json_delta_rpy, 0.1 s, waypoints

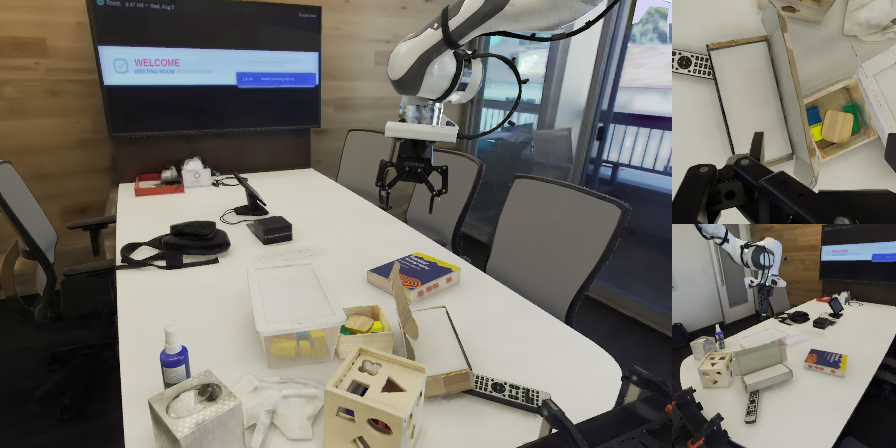R 614 88 359, -17 17 -97, 61 79 2, 87. Camera -110 582 643, 86 -38 -34, -40 -91 2

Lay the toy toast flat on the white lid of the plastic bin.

{"arm": {"position": {"x": 64.9, "y": 47.9, "z": -60.0}, "rotation": {"roll": -0.1, "pitch": 0.4, "yaw": -7.9}}}
